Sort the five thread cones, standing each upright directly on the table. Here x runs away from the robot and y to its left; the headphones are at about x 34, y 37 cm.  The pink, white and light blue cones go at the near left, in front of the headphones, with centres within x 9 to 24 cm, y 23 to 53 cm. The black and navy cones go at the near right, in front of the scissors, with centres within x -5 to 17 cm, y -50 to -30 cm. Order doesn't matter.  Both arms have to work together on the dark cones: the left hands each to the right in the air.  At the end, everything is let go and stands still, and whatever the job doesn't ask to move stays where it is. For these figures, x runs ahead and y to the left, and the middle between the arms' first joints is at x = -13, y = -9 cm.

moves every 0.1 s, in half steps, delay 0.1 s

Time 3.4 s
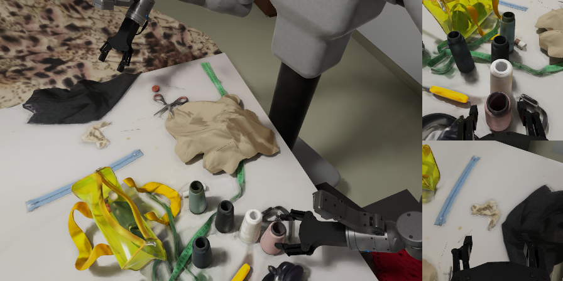C553 R423648432451559436420500560072e523637505 L535670313420554524528500596060e643614354

L488522505500500500460
L494506503500500500460
L498500500500500500460
L498500500500500500460
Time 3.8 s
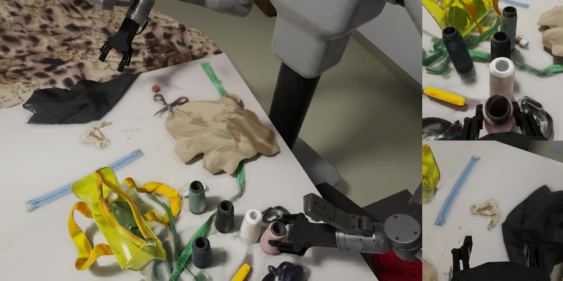C553 R423648432451559436420500560072e523637505 L533674314420555524528500596044e642615353

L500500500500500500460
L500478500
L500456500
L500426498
